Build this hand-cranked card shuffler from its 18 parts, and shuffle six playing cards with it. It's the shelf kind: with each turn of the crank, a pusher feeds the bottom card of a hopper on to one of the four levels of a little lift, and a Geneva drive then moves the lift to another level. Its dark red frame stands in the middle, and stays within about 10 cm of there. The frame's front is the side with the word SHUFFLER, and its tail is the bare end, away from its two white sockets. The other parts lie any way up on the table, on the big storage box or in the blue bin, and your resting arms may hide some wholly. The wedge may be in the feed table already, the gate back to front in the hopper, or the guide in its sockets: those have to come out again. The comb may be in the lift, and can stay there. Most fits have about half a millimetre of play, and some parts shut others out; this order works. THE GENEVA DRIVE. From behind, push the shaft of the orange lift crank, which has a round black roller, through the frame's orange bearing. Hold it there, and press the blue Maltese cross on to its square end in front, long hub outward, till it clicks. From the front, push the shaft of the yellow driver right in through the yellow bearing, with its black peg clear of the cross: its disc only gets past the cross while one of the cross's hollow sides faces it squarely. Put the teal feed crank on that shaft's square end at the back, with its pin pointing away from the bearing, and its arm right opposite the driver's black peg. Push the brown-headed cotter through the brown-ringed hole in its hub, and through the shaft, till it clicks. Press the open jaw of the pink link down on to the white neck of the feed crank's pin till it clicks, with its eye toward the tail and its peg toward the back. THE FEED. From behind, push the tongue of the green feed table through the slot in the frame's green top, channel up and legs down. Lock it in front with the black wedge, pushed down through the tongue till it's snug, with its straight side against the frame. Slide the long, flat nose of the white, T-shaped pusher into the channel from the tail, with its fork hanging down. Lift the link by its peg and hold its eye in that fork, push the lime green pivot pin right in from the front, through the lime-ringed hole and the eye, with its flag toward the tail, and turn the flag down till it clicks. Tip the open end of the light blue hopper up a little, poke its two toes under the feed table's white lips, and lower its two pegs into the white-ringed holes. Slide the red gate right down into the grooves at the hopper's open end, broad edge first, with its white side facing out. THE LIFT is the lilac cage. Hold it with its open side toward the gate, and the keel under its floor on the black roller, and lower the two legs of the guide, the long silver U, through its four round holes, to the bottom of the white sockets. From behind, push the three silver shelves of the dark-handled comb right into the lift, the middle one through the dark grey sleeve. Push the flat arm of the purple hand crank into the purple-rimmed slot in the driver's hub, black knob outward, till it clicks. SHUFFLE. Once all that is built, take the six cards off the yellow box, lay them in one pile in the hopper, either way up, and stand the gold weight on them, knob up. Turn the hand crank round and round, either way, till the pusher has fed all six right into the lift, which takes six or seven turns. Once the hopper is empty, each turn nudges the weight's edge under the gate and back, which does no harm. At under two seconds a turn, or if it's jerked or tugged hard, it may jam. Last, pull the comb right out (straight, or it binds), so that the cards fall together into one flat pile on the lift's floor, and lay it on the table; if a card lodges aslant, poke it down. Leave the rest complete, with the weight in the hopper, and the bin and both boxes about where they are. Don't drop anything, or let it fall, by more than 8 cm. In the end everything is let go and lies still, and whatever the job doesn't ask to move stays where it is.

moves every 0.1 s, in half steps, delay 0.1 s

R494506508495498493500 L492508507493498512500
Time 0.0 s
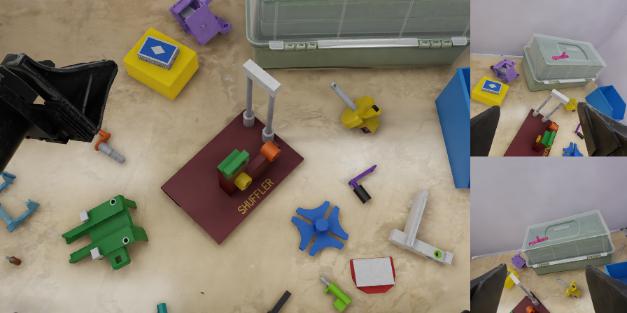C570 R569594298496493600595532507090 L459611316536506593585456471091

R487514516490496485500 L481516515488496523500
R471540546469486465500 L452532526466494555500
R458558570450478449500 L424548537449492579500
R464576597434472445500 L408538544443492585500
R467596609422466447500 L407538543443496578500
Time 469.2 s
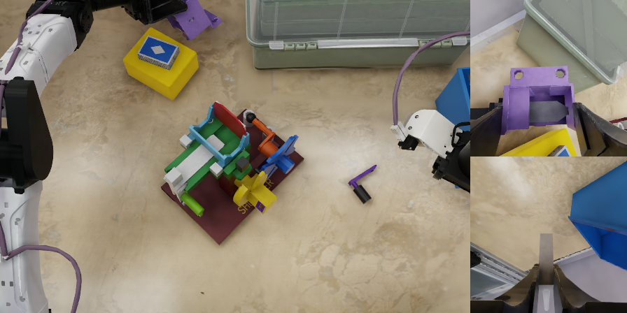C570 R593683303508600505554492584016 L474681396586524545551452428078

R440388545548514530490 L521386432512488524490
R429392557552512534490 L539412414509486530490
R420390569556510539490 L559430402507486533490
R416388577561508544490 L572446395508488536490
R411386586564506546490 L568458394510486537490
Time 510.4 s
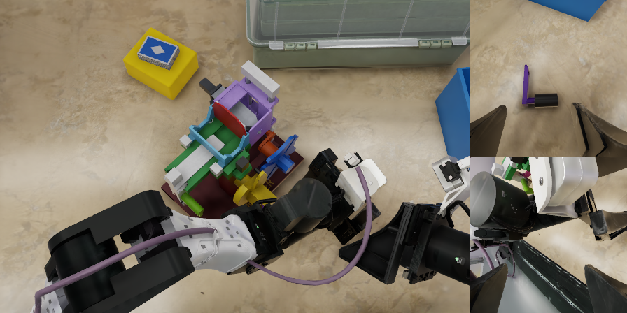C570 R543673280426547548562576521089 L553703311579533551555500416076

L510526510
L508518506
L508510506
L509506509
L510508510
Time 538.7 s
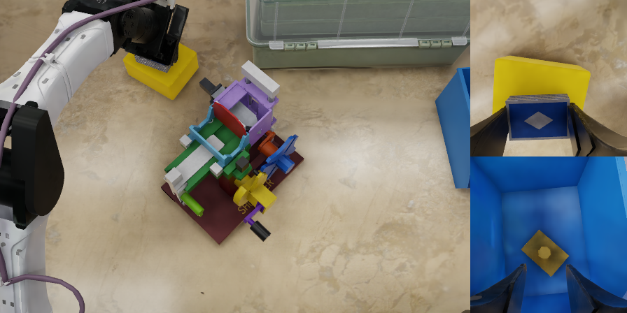C570 R615697328502562579600502496046 L466696378522583551592500461064

L502472508508500498490
L500478504
L500480504
L501480503
L501480503
L501482503
L501488503
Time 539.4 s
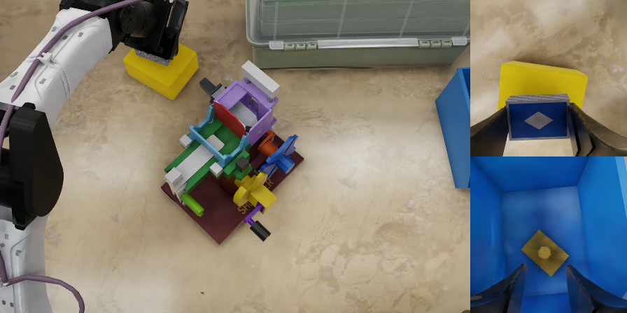C570 R615697328502562579600502496046 L466693379523581553592500461064

hold
L500508500
L499512497
L499512497
L499510497
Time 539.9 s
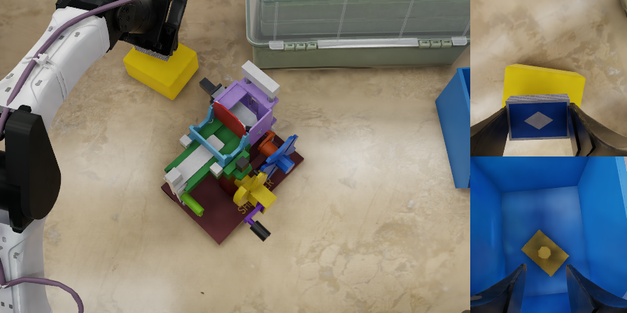C570 R615697328502562579600502496046 L466691379523580555592501461064

L500508500
L500508500
L500508500
L500508500
L500508500
R499504502 L500508500
R499506506500496500500 L500508500
R500512513501494498500 L500506500
R499520520501490498500 L500508500
R498532524501490498500 L500506500
R497536523501488498500 L500506500
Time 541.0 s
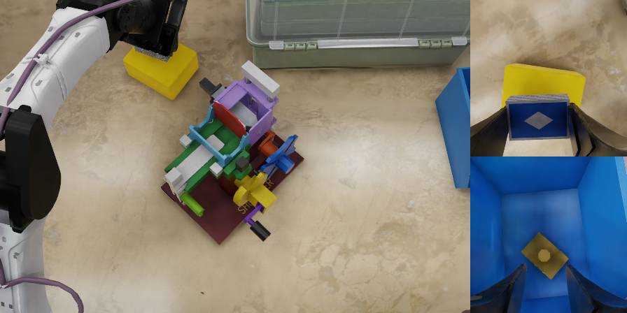C570 R615698329501561579600503497046 L466691379523580555592500461064

R497530523502488496500 L500506500
R499518520503490495500 L500506500
R498516517503492495500 L500506500
R496516516503494495500 L500506500
R497522514500494496500 L500506500
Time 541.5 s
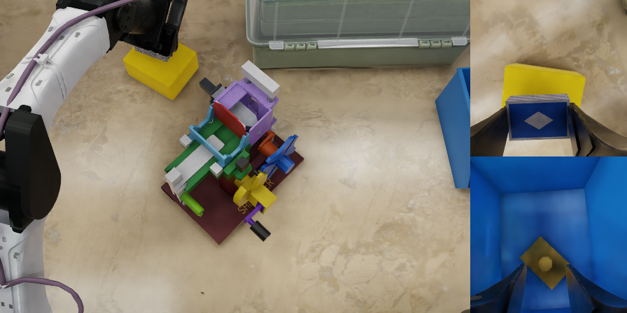C570 R615702331498561579600503500046 L466691379523580555592500461064

R496524512499494497500 L500506500
R498524508
R498520508
R498516508
R497514505
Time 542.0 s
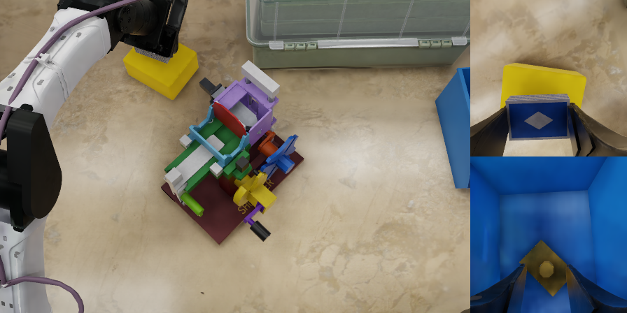C570 R614704333497561579600503501046 L466692379523581555592500461064

R498514504
R499514502
R497514501
R497514501
R498510499
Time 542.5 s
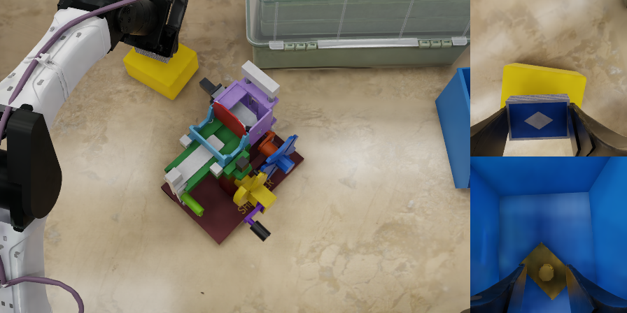C570 R614705333497561579600503501046 L466692379523581555592500461064

R499506497
R499504497
R500504496
R498504495
R498504495
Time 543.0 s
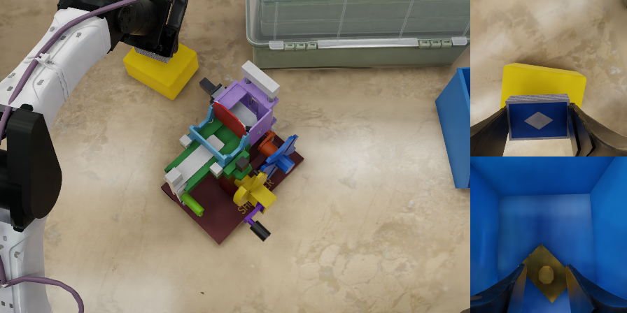C570 R614705334497561579600502503046 L466692379523581555592500461064

R498504495
R498504495
R498504495
R498504495
R498504495
R498504495
R498504495
R497504496
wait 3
R500500500497502501460
R500500500497502501460
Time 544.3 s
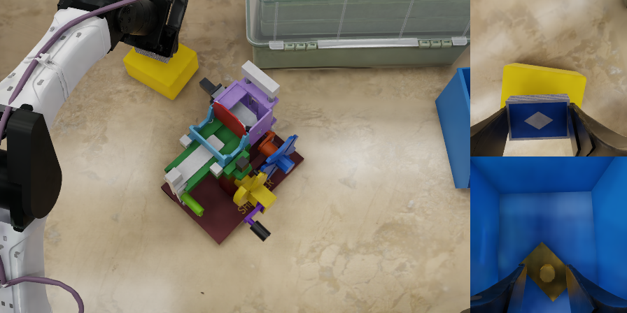C570 R614706333497561579600502503040 L466692379523581555592500461064

R500500500498502499467
R500500500498500499485
R500500500498500499485
R500500500498500499485
R497488496496500503490
R496478491494500503490
R497458496497500501490
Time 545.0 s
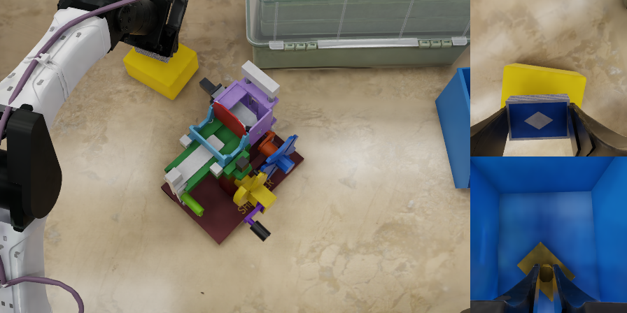C570 R614706333497562578600502503016 L466692379523580555592500461064

R503440504503500499490
R509440514509500496490
R512448520512500495490
R510462519509500496490
R509470516508500498490
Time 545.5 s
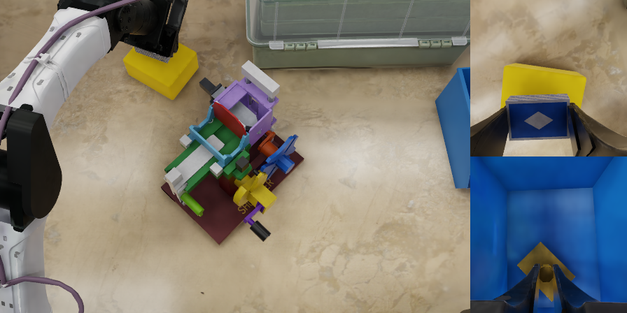C570 R613702331496564576600504502016 L466692379523580555592500461064

R510468519509498496490
R511466522512498495490
R512468520512498495490
R509476514509500496490
R504484509506500497490
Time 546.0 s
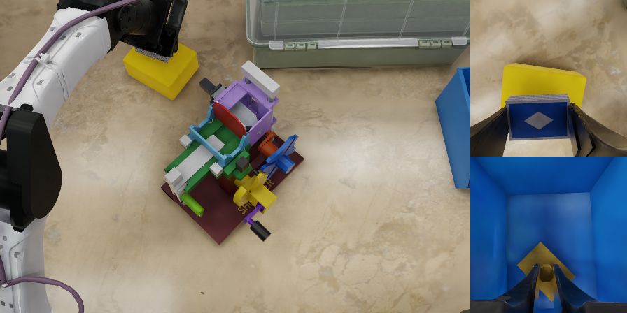C570 R613700332496564577600503502016 L466692379523580555592500461064

R503490506
R503492506
R503494506
R503496504
hold
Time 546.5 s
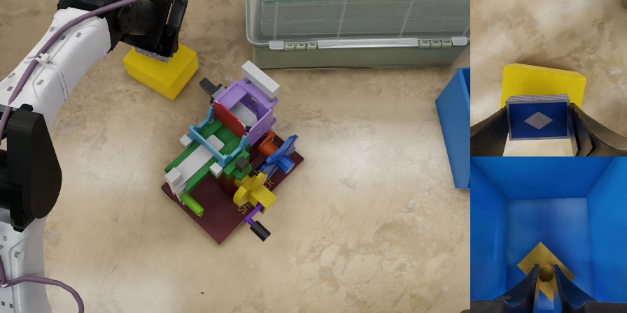C570 R614698333497562578600502502016 L466692379523580555592500461064

hold
hold
hold
R498490495495502504490 L499494497497500501490
R497480489491504509490 L500486496
R498450492490508510490 L504460484493502501490
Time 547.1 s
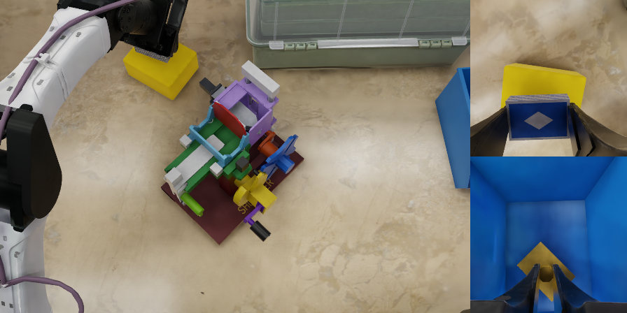C570 R614697333497561579600501502016 L466691379523580555592500461064

R498428492486512513490 L510442473489504503490
R495410497486516513490 L524416451490508502490
R496404500485522510490 L537400436493512501490
R486398504485526508490 L546406405492518502490
R475392509486528506490 L550392389495520502490
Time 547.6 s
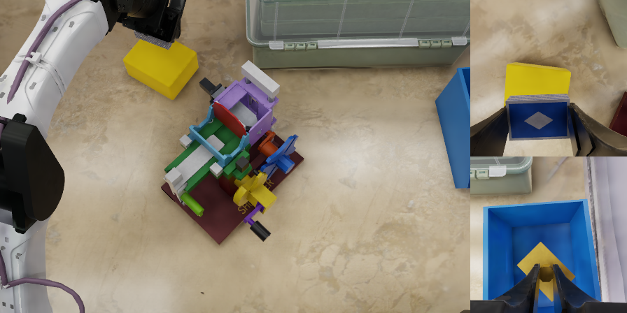C570 R616676338501559581600502497016 L470679377524581553591500458064

R460386511488530505490 L549380379501522498490
R455382508491534504490 L547382373504522497490
R438388501493538505490 L541410363501524498490
R428394500494540506490 L539440355496526500490
R404416492496540507490 L539474351493528501490
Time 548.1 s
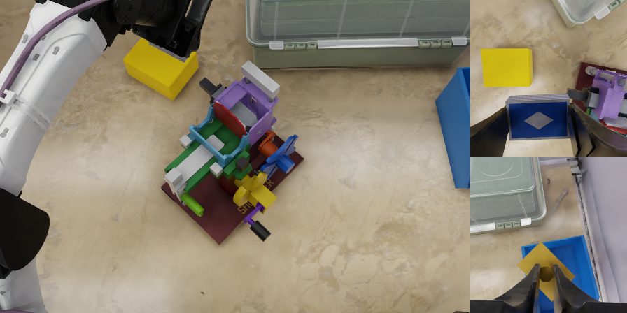C570 R606646346511554583599501486016 L481658356532579552584501446064

R392436486496542507490 L540492349493528501490
R379478476493538510490 L543514364496526500490
R372504468491536509490 L549524386500522496490
R375538458488530505490 L549546424501516494490
R379560451488528501490 L547564455503510495490
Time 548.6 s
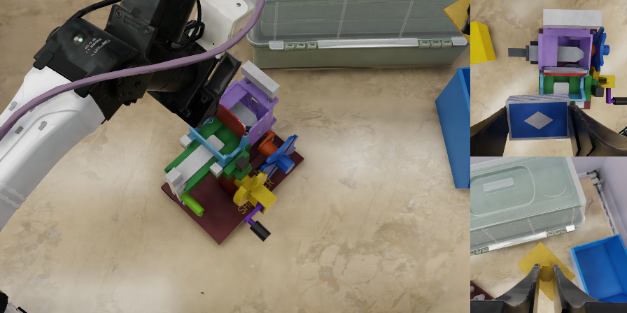C570 R576631346515551585597508479016 L489658329539582542574500432064

R391580442487522495490 L536560488
R401604431484520492490 L529548504503500495490
R414626418482516486490 L524526515506498494490
R422626409484512483490 L520522518505498496490
R434622399491506479490 L514530512
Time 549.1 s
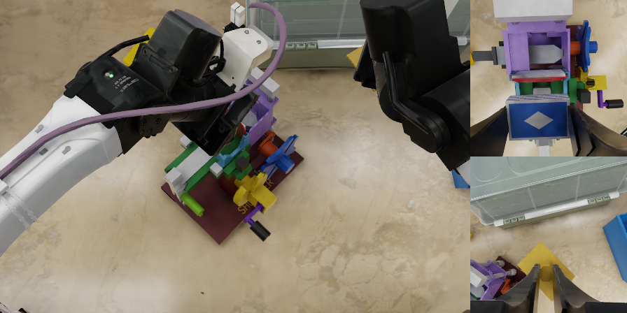C570 R546643334512555582598508480016 L494666326542581541571499429064

R441614394495502479490 L511536506
R448606389500496482490 L508538502
R446596389506490485490 L507534499
R446568401511488492490 L505530498
R444542414514486496490 L505528498
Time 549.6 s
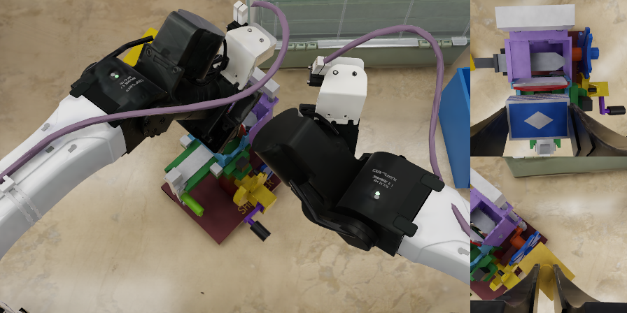C570 R528663312505559580600500494016 L496667327542580542571499430064

R463514446515494501490 L504528497
R482502470513500500490 L504530497
R509504491511508497490 L504526497
R521510500509510491490 L503516499
R524512502508510489490 L502504501
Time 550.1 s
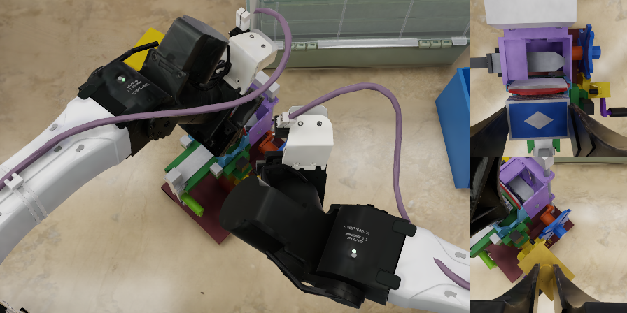C570 R517663302493556583600506505016 L496671327542581541571499430064

R525514500507508488490 L502496501
R525516500507508488490
R527516501505508487490
R525516500505508487490
R520510501503506490490
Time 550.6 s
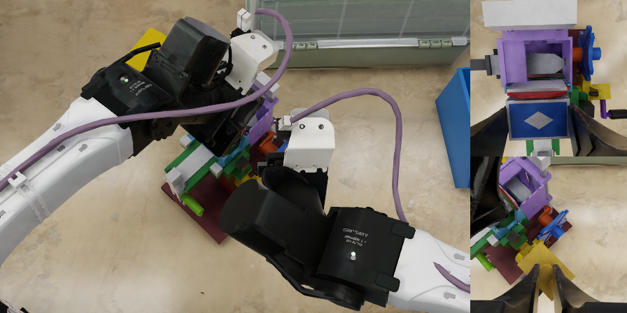C570 R518664302495554584600505503016 L496671327542581541571499430064

R513508500502504492490
R510508498499502493490
R507508499
R504506497
R501506498
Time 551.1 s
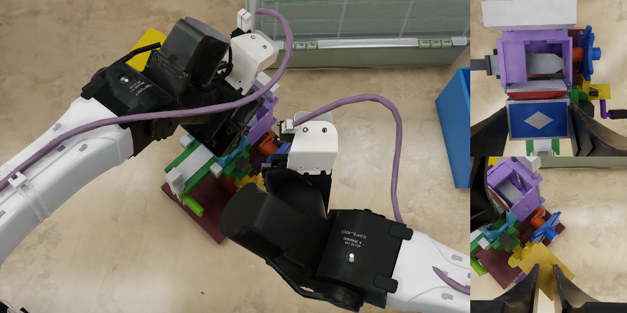C570 R520664302498553585600502500016 L496671327542581541571499430064

R501506498
R498504499
R497504501
R497504501
R497504501
R497502501
R497502501
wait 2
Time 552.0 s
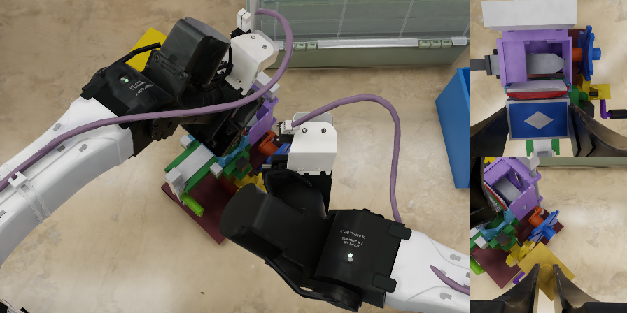C570 R520665302499553585600501500016 L496671327542581541571499430064

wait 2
L500500500
L502502501
L503502504
L503504506
L505506507
L505508507501500498490
L505510507
L505514507
L505516507
L505520507
L505522507
L504522509
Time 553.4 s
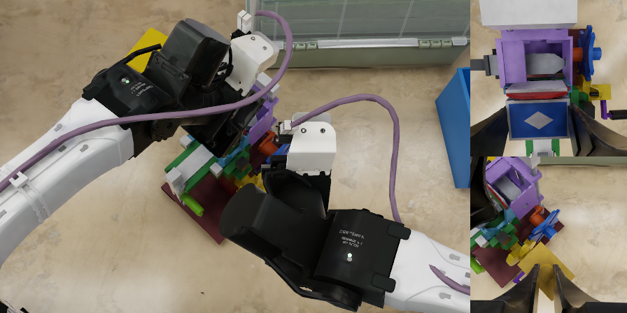C570 R520665302499554584600501501016 L496672327542581541571499430064

L506522510
L506522510
L504524509
L503526506
L503524506
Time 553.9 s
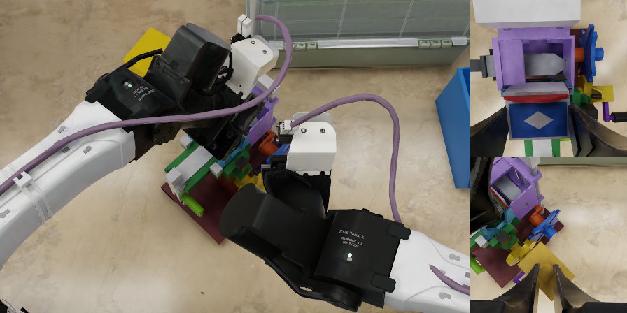C570 R520665302499554584600501501016 L496674327542581541571499430064

L500500500
L500500500
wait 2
L501498503
L503500504
L503502506
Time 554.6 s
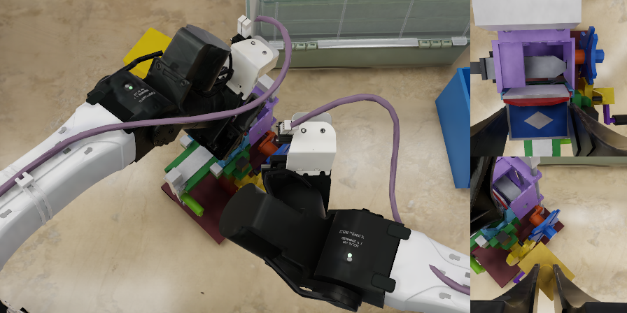C570 R520665302499554584600501501016 L497674327542580542571499430064

L503504506
L505508507
L504512509
L504516509
L504518509
L505522507
L503524506
L502524505
L501524503
L501524503
L502524505
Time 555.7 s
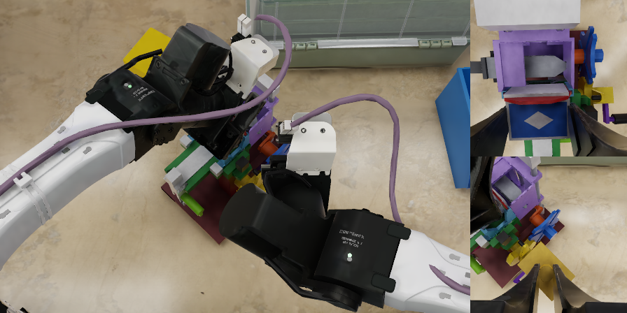C570 R520665302499554584600501501016 L497674327542581541571499430064

L502522505
L502522505
L501522503
L500514504
L501510503
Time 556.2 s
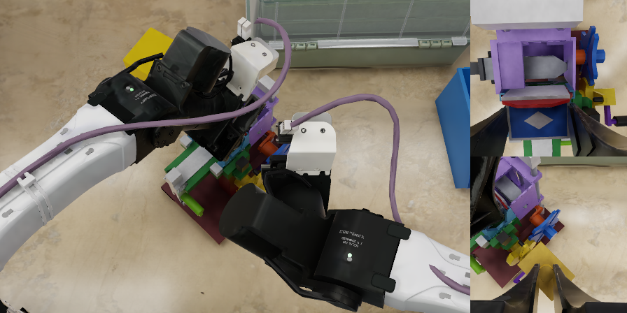C570 R520665302499554584600501501016 L497676327542580542571499430064

L501506503
L501504503
hold
hold
hold
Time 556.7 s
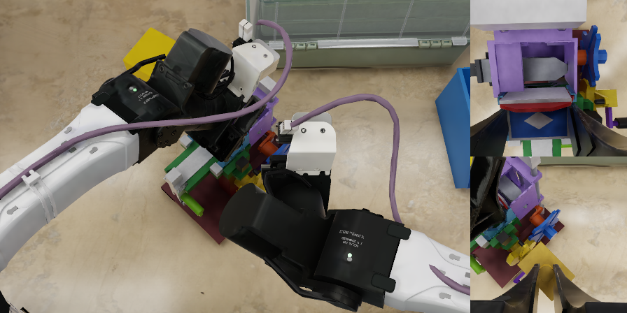C570 R520665302499554584600501501016 L497677327542581541571499430064

hold
hold
R500500500
L499502502
L499504502
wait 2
L497494496500500500514
L494488494499500502513
L485466485496500503512
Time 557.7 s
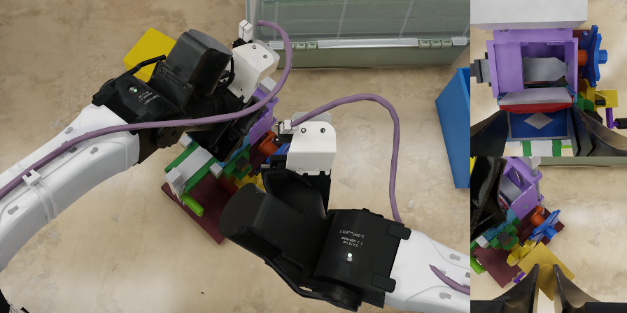C570 R520665302499554584600501501016 L497677327542581541571499430070

L476444476495500504500
L471418478488492493500
L471400482482482479500
L458414482461462459500
L444434477440444443500
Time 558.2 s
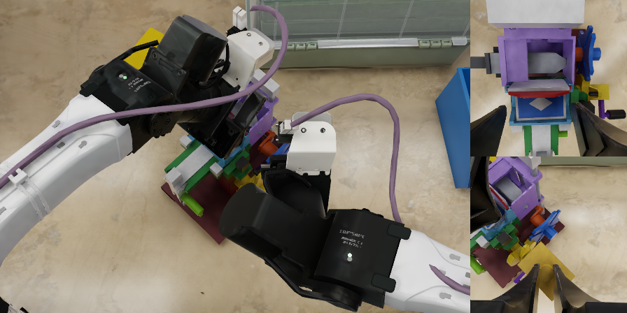C570 R520665302499554584600501501016 L495670327543581539574493433076

L437460473427436434500
L443476472421434431500
R478492511492500498490 L449486468420438430500
R457482520484498496490 L454484471422440429500
R420470548481498497490 L453480477428442430500
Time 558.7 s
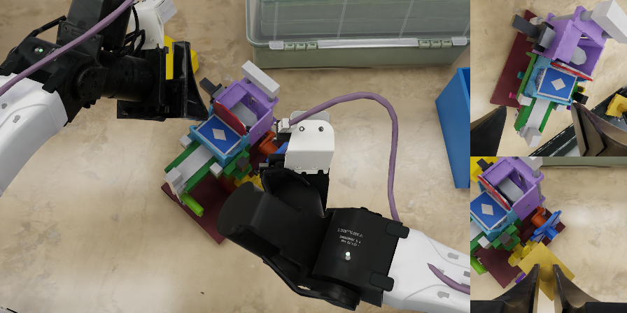C570 R518664303498554584600502501016 L480669329555578530583448482076

R406470566482498495490 L450474483436444432500
R410488572483498493490 L461468484452456445500
R421504567486496492490 L474464486467468455500
R438524560489496492490 L494460486483484468500
R450532560490496493490 L507460483493494478500
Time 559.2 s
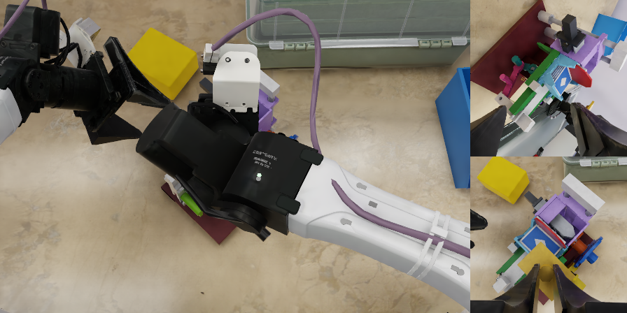C570 R497657318497559581600505500016 L469672329567570527562428531076

R475536543492496494490 L508462484499500486500
R494536528496496495490 L507466483499502488500
R507528513 L505470482500504491500
R509524505 L504472484500504491500
R512524499496498495490 L503476486501504494500
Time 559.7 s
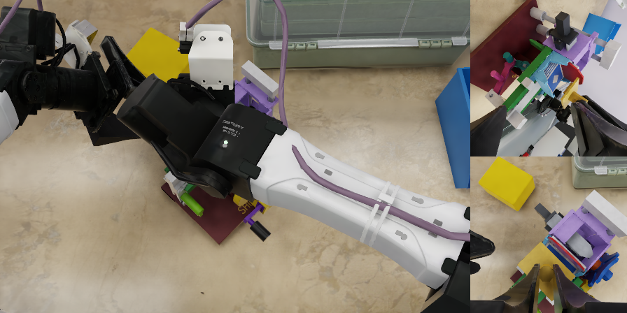C570 R492662326498560580600503500016 L470670329570566527558426533076

R513518498 L500484487
R511510497 L498494490
R511510497 L498500495
R511510497 L499504497
R511510497
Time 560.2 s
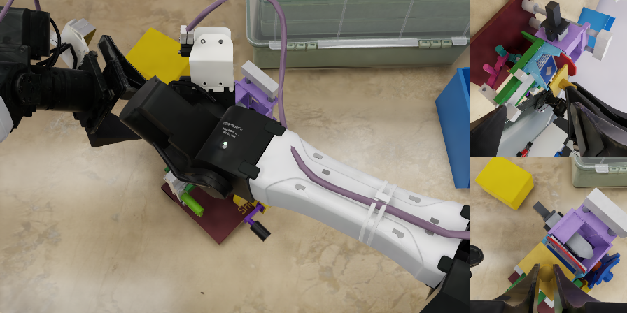C570 R492664326499560580600502500016 L470667327572564526556424533076

R509510496
R509510496
R507506495 L500502504
R505500496 L500502504
R503494499
